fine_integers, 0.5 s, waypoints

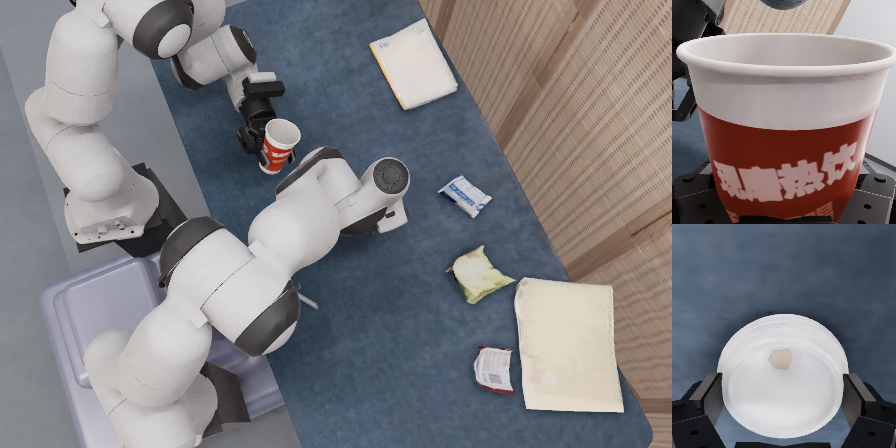R 536 42 36, -1 21 -98, -100 -6 0, 66. L 367 175 132, 6 -100 0, -89 -5 45, 56. Camera 297 -395 1414, 10 28 -95, 94 -34 0
53579,4249,3642,-21791,20427,2325,6584,36750,17528,13246,14247,-8176,9083,5626

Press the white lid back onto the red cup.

51829,5555,10946,-21801,20466,2356,5800,36718,17531,8974,14104,-10502,10277,5600
